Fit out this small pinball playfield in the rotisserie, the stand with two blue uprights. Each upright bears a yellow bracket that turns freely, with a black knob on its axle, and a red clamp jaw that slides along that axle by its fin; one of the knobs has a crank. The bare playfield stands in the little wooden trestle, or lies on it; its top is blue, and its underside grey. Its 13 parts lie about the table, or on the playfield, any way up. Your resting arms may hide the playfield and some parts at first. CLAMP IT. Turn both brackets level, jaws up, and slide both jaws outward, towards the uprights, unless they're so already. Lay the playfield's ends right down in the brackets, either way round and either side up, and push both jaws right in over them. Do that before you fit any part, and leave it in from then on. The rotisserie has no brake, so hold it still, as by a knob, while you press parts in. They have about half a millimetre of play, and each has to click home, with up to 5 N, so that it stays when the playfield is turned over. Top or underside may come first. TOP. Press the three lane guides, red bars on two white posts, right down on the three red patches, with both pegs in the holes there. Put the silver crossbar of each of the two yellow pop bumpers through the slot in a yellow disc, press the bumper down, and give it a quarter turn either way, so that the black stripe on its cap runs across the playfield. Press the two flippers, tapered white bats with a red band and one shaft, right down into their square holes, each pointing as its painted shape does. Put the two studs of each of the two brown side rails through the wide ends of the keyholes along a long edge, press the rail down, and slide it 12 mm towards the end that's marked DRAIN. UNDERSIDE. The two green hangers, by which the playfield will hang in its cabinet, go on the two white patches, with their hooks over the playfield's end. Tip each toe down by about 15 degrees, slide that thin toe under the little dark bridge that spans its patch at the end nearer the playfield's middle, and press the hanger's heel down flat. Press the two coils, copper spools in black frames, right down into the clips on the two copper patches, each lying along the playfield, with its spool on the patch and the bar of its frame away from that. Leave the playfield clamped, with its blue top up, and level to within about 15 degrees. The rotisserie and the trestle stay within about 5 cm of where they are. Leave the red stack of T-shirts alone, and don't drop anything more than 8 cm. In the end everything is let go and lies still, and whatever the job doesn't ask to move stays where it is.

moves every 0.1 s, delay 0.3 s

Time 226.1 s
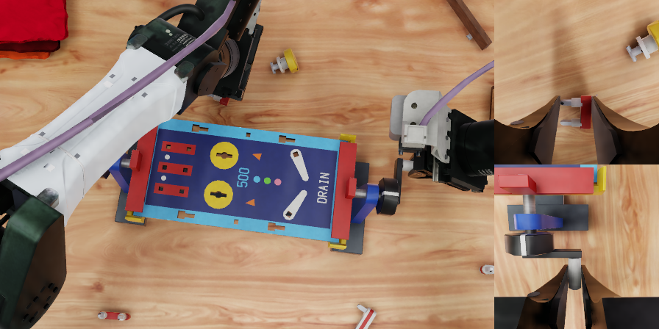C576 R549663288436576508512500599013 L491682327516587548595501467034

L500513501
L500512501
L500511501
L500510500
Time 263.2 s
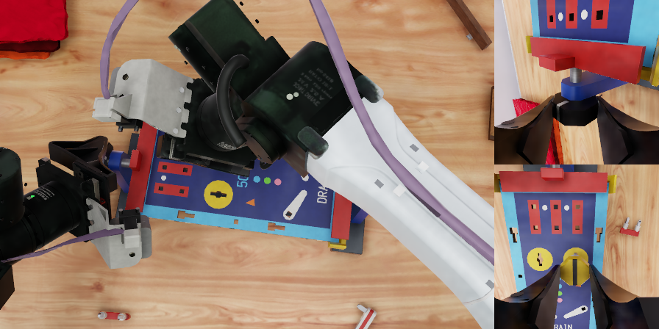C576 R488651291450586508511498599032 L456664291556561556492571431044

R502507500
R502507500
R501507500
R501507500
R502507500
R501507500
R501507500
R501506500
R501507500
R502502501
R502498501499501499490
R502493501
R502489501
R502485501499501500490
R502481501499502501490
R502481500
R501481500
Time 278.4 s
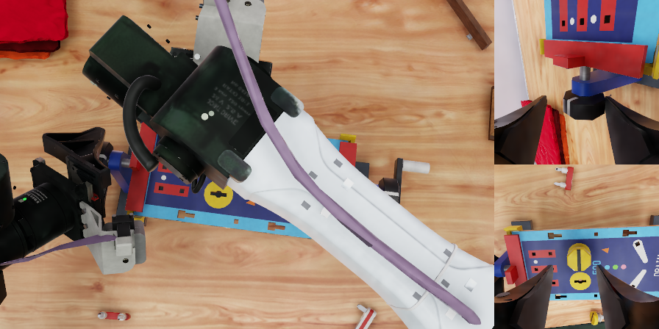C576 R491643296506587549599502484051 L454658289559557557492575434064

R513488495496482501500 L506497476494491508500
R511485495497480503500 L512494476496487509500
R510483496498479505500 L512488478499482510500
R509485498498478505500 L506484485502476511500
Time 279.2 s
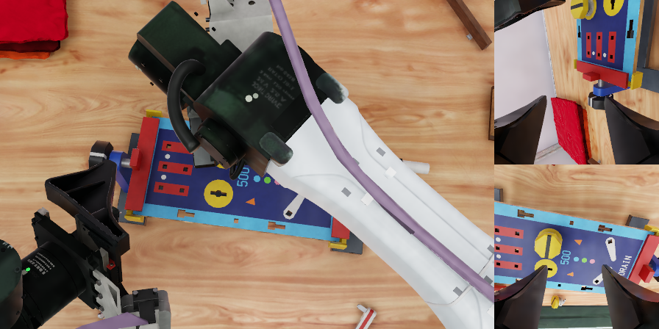C576 R502646292501594535599494516061 L469637273556550566488583446064

R505488500501477507500 L499492495510470513500
R505488501502476508500 L499487495513469513500
R504491501502477507500 L497483496513472511500
R504491504503476508500 L503481493515473511460
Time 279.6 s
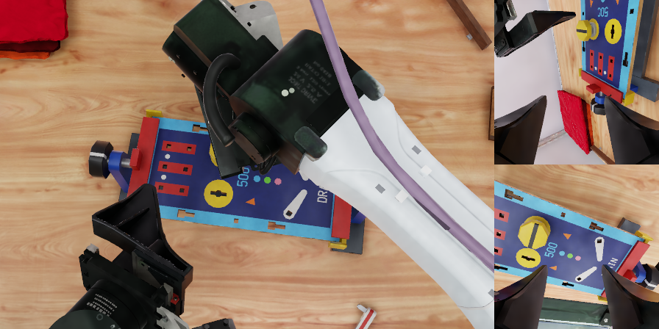C576 R506647291494595530594496533061 L478637268541552575487584448064

R503490508504475508500 L501482492516473512460
R501490508504477508500 L499483493516475512471
R501489513504476508500 L504487489518476513500
R500489517505474509500 L504489488519476514500
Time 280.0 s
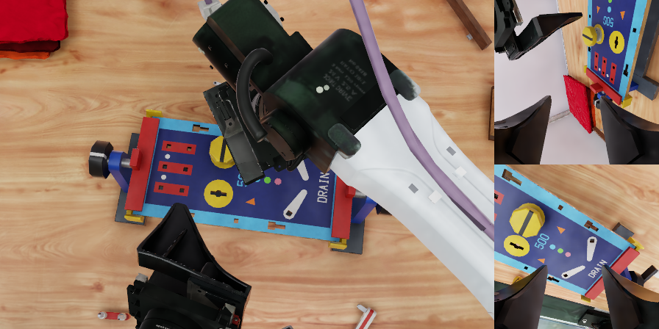C576 R509648291486595527587499550061 L488632265526548584489588453025

R499489516505477508500 L501488491519478513500
R497489526505476509500 L505490489520480514500
R494489534506475509500 L503489487522480516500
R492490534506477509500 L501485491522483514500
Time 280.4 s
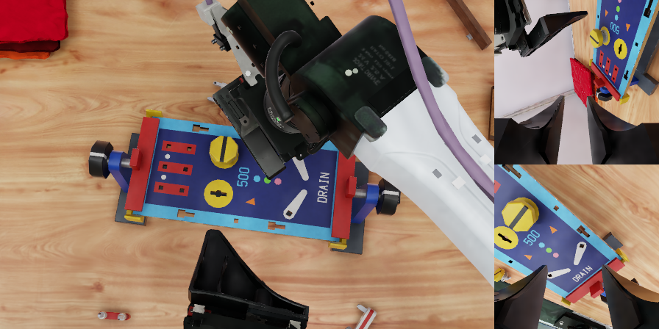C576 R512647295479595523577501564061 L497632260509543590490590458025

R495497538505477508500 L494485495520489513500
R497501537504476507500 L483481500517494513500
R496499537505477507500 L481474504515498510500
R496504539506477507500 L487472506513501508500
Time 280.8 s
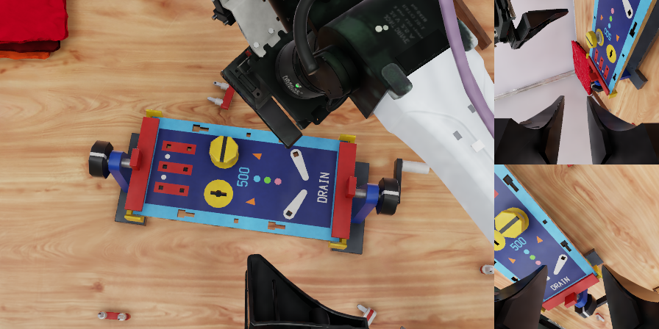C576 R512646304471593523566502575061 L503636256493537593491592462025

R495509537506476507500 L492475506513502508500
R492511535506477508500 L494477506512503508500
R483519527505480508500 L495478505511503508500
R476526518504483507500 L496482505509503508500
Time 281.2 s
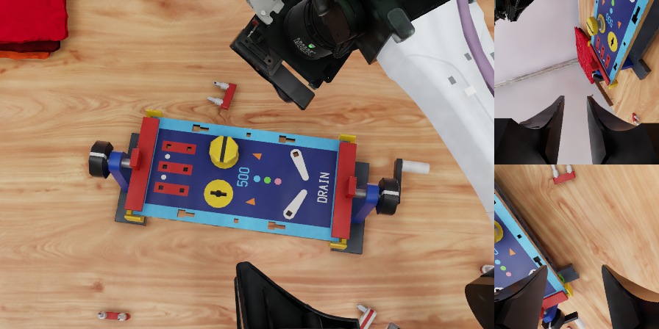C576 R513648316464591521553501585061 L500635255489534593491593465025

R467528514505486507500 L497485503507503507500
R461531512505489507500 L498489502505502506500
R456536506504491507500 L499493501503501504500
R456538501503492506500 L500497501502501503500
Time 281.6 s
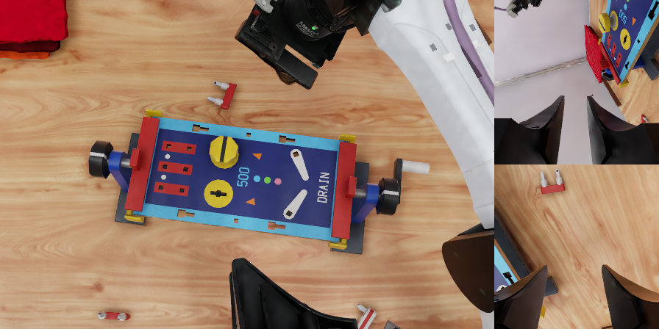C576 R511656323460590518542500591061 L499631257489527596487595471025

R463529501503494506500
R468522503504495507500 L501502500
R473517504504497507500 L501503499
R476517502503498506500 L501503499
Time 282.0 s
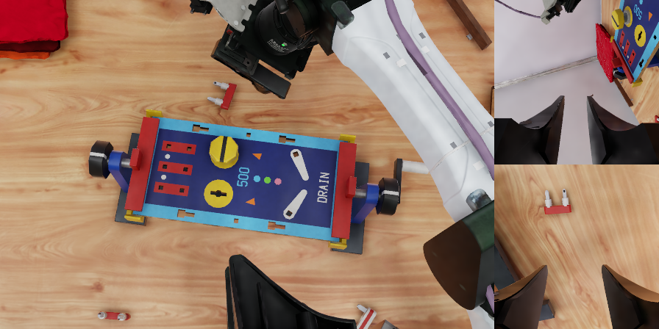C576 R502667322459590516536500593061 L498628257489523597483595475025

R476515500502498506500 L501503499
R477512500502498505500 L500503500
R480512500502498505500 L500503500
R482513500501498504500 L500503500
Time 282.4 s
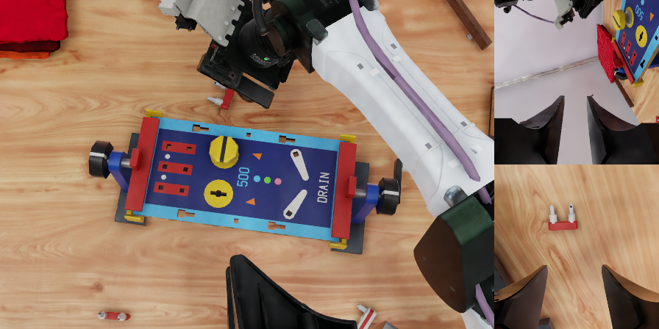C576 R498672322457589517535499594061 L498628257490523597483595475025

R484513499501498504500 L500503500
R484512499501498504500 L500503500
R484512499501498504500 L500503500
R486509499501499504500 L500503500
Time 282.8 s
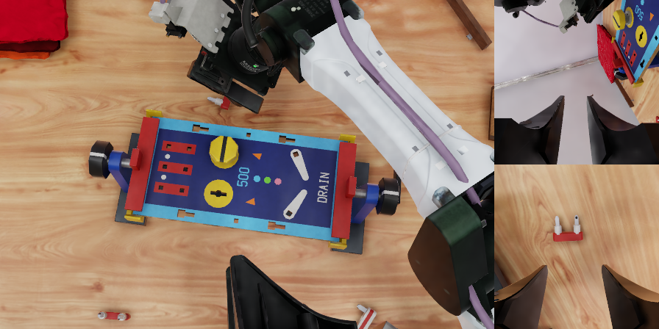C576 R495675322456588517535499594061 L498628257490523597483595475025

R488507500501499503500 L500503500
R490506500500499503500 L500503500
R490504501501498503500 L499502500
R490504501501498503500 L499502500
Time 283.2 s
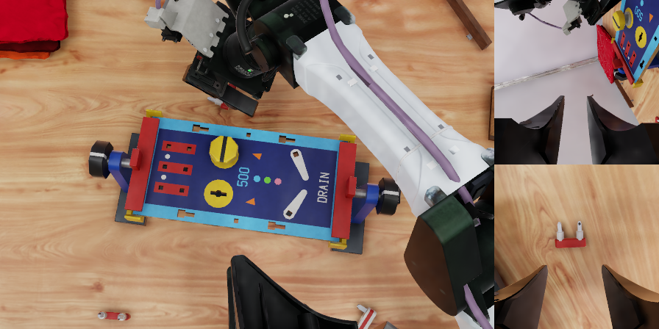C576 R494676321455588518535499594061 L499628257490523597484596475025

R490503501501498503500 L499502500
R491502501501498503500 L499502500
R493501500500499503500 L499502500
R495500499
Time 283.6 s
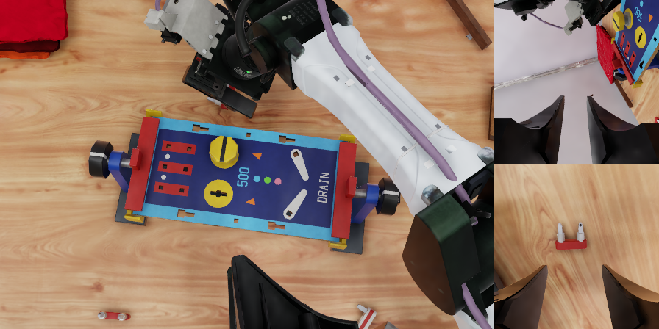C576 R493677322455587518534499594061 L499628257490523597484596475025

R497500498
R498500498
R500501498
R501501498
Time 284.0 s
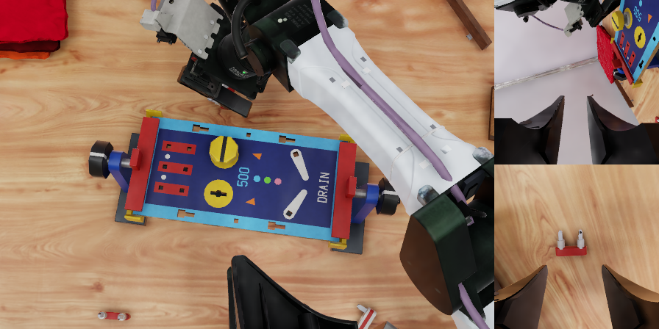C576 R492677322453586518534498594061 L498629257490523597483595475025

R501501498
R501501499
hold
hold
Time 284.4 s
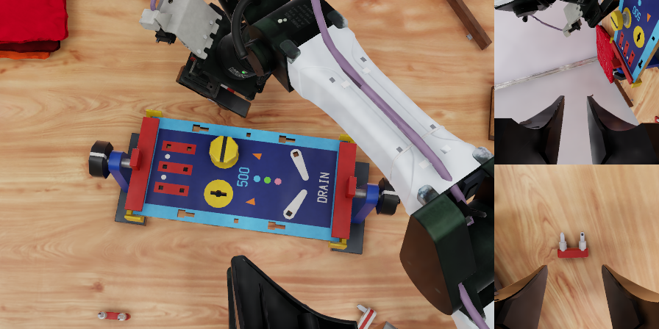C576 R491677322452586517534500594061 L498629257490524597483595475025

hold
R498506501500499500500
R496511501
R494513501500498500500
R494514502
R493512502
R493509503
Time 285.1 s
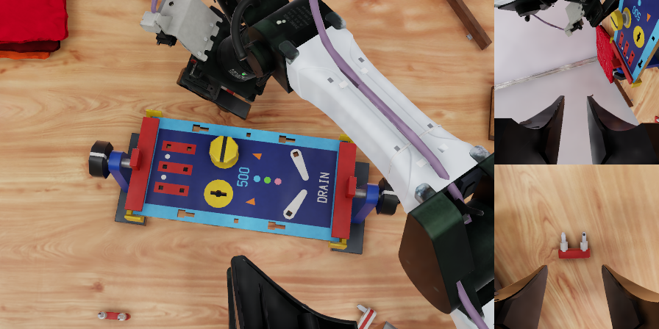C576 R491681321453587516534501594061 L498629257490524597483595475025

R494506503
R495507502
R496508501
R496511501
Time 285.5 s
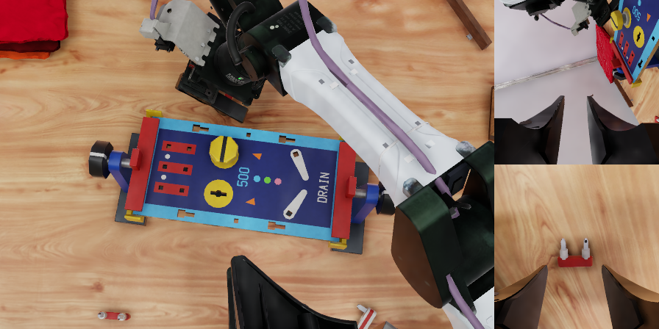C576 R490683322453587516533501594061 L498629257490524597483595475025

R496510500
R497508501
R498505500
R498502501
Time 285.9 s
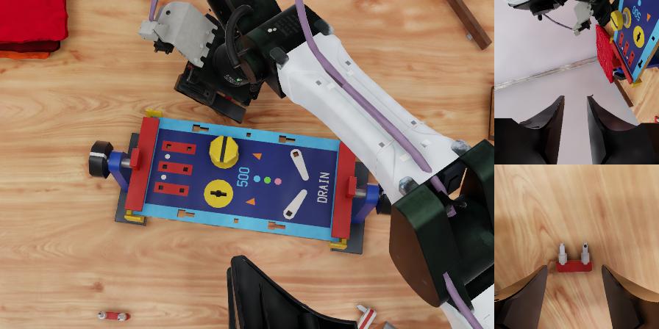C576 R489685322453587516533500594061 L498629257490524597483595475025

R498501500
R498501500
R498501500
hold
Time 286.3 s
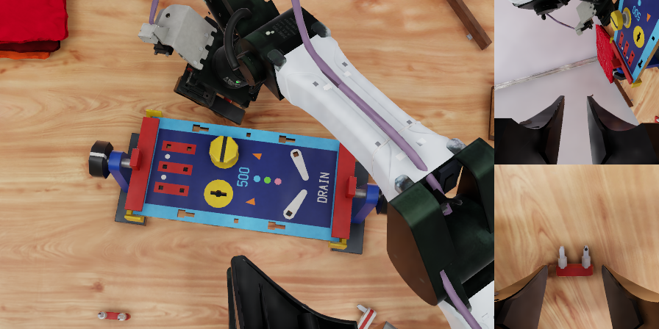C576 R489686322453587516533500594061 L498629257490524597483595475025

hold
hold
hold
hold
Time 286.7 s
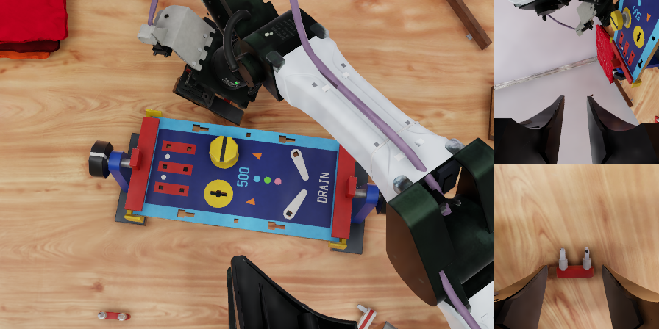C576 R489686322452586516532500595061 L498629257490524597483595475025

R501500500499500500460
R501500500499500500460
R501500500499500501460
R501500500500500500460
R501500500500500500460
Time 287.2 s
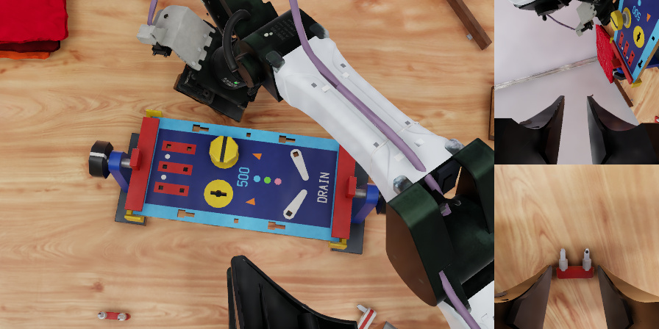C576 R489686322452586516532500595041 L498629257490524597483595475025

R501500501500500500460
hold
hold
hold
